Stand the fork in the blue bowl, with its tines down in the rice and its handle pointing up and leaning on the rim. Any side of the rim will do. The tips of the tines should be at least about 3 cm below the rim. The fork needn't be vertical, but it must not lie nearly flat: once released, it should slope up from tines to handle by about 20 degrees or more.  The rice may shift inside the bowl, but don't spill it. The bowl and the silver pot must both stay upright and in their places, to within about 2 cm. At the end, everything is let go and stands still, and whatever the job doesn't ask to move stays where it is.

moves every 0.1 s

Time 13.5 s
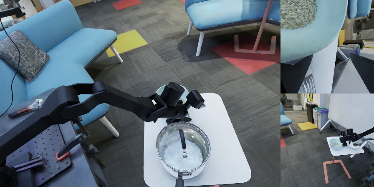C544 R535643360575560528560420510084

R497488496500500506495
R494494495500500512484
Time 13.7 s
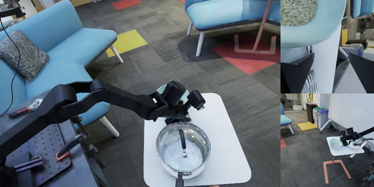C544 R535642358571564527565424510075

R492500499501500514490
R491507501501499515486
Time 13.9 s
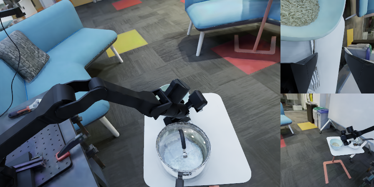C544 R533643357564572527572432509062

R492509501501499515500
R494509502501499513489
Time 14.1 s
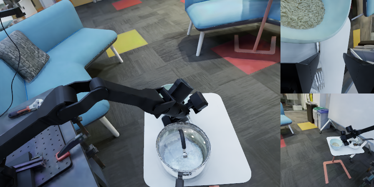C544 R531645358556578528579439509054

R494509502501500512500
R495507502501500509493
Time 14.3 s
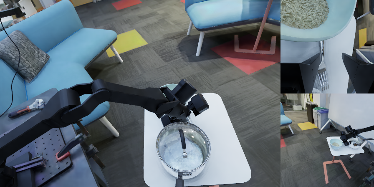C544 R529647357550582529584446508049

R496505503500499507500
R499501502500499503500
